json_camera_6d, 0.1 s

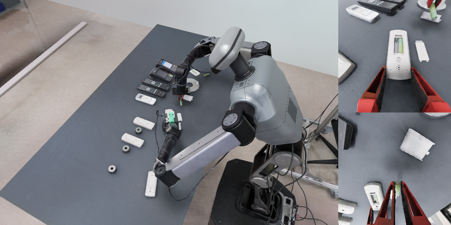R 74 -83 1509, 1 63 78, 100 -4 2, 9. L 9 72 1450, -8 -16 98, 100 -7 6, 49. Camera 1167, 0 -64 -76
{"right": {"position": [0.074, -0.083, 1.509], "rotation": [-0.043, -0.775, 0.630, 0.999, -0.042, 0.017], "gripper": 0.009}, "left": {"position": [0.009, 0.072, 1.450], "rotation": [-0.057, -0.984, -0.168, 0.996, -0.069, 0.065], "gripper": 0.049}}

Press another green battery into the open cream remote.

{"right": {"position": [0.023, -0.044, 1.469], "rotation": [-0.086, -0.799, 0.595, 0.996, -0.066, 0.055], "gripper": 0.000}, "left": {"position": [0.009, 0.072, 1.450], "rotation": [-0.057, -0.984, -0.169, 0.996, -0.068, 0.064], "gripper": 0.005}}
